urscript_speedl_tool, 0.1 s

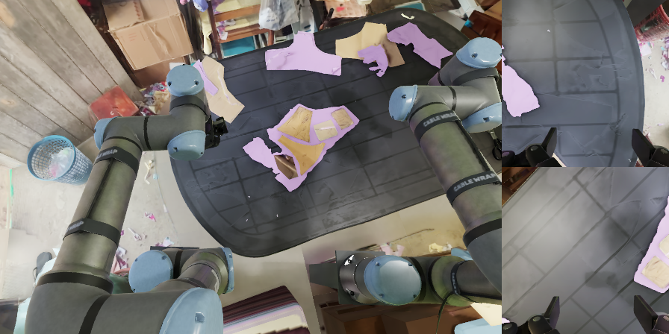R 498 826 442, 1 100 2, -90 0 43, 85. L -145 835 370, -1 100 -1, -97 -2 -25, 87. Camera 1026, 0 95 32, 100 0 0

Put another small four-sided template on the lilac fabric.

speedl(in_tool([0.000, 0.000, 0.000, 0.00, 0.00, 0.00]), a=5) # right
rq_move(6) # right
speedl(in_tool([-0.006, 0.021, -0.003, 0.00, 0.00, 0.00]), a=5) # left
rq_move(1) # left
